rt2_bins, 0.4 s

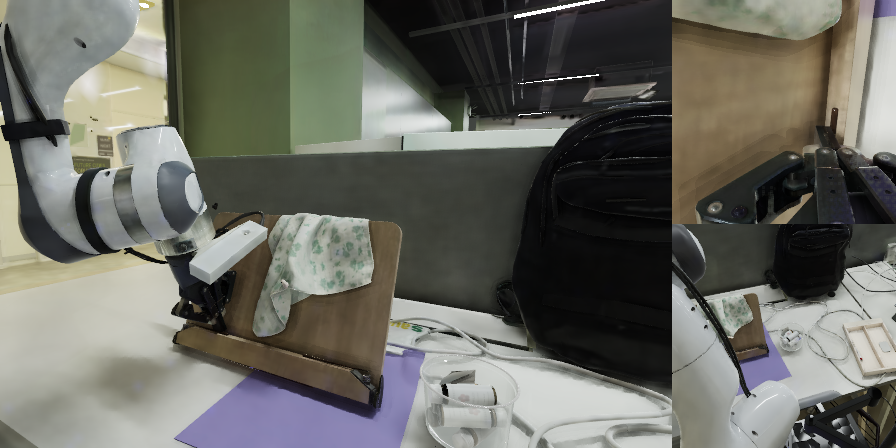R 518 120 61, 35 0 -94, -93 2 -35, 0. Camera 82 -327 316, 89 44 -12, 45 -89 1

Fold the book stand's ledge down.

0 115 128 128 128 128 128 254
